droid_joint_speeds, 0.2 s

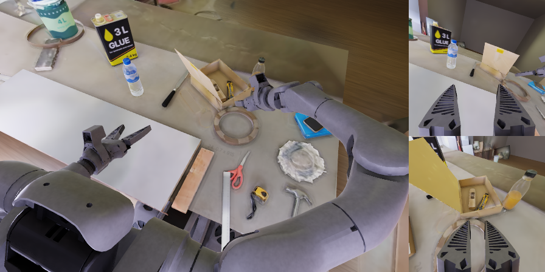R joints 32 -46 -120 -89 95 -27 7, 685 -66 110, 46 49 -74, 72 -69 -1, 43. L joints 143 -5 -14 -166 -30 26 1, 354 268 144, 93 1 -36, 13 -94 31, 119. Camera 1 -173 836, 51 21 -83, 40 -92 1

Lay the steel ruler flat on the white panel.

[0.06, -0.31, 0.12, -0.40, 0.02, -0.24, -0.23, 0.64, -0.03, 0.06, -0.21, 0.01, -0.16, 0.04, 0.03, 0.01]
